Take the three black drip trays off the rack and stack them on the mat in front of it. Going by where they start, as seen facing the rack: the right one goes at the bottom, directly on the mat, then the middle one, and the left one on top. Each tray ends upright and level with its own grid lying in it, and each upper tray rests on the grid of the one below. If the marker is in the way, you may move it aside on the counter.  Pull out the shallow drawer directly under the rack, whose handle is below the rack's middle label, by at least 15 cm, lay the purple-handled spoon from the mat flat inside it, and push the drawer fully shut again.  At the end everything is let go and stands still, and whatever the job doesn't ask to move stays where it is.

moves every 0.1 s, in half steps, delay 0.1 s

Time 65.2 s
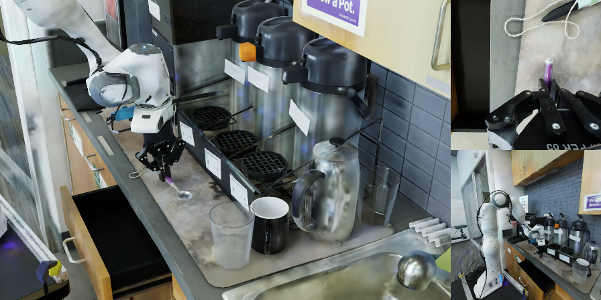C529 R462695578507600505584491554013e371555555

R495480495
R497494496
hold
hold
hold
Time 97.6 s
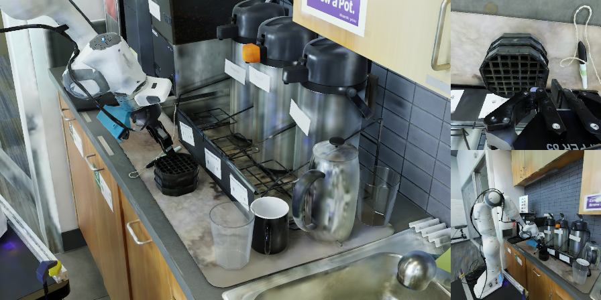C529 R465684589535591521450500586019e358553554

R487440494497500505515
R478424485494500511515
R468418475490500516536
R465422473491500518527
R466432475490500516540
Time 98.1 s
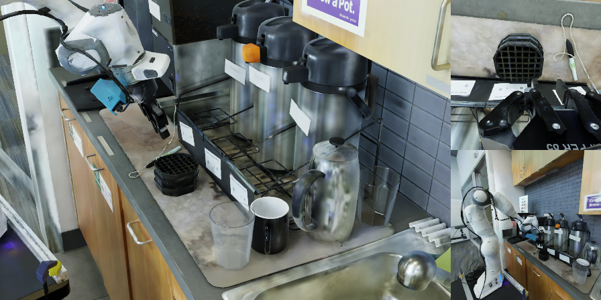C529 R460667585528595517450500586036e342552552

R468432475490500516540
R475452484494500511539
R484468488495500507530
R493492497498500502521
R498496498500500500513
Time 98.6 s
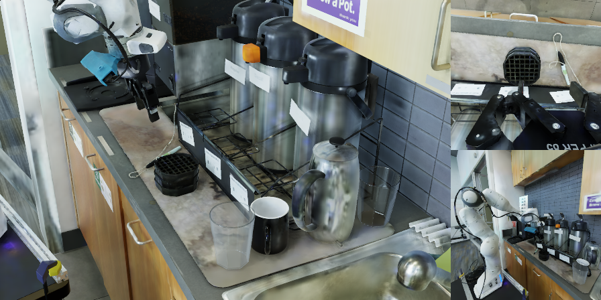C529 R454654581518598511450500586078e331554551

hold
hold
hold
hold
hold
hold
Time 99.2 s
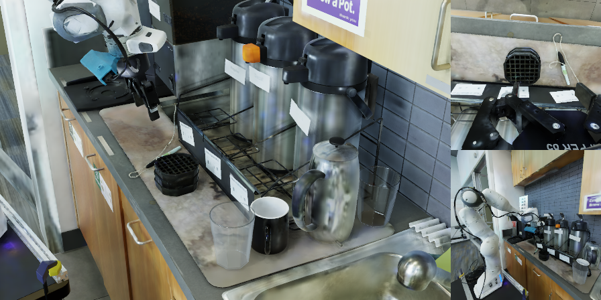C529 R454654580518598511450500586086e331554551

hold
hold
hold
hold
hold
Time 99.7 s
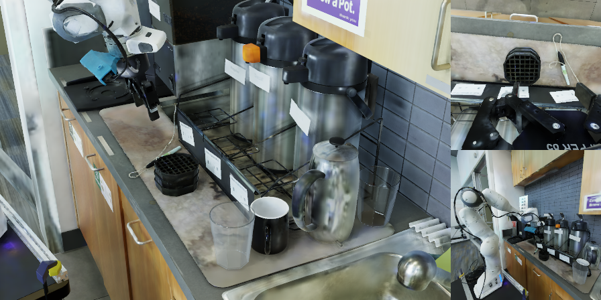C529 R454654580518598511450500586086e331554551

hold
hold
hold
hold
hold
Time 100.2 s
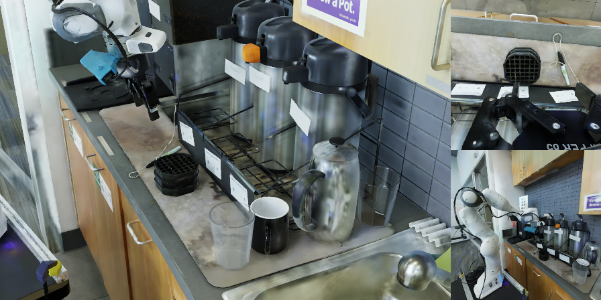C529 R454654580518598511450500586086e331554551

done
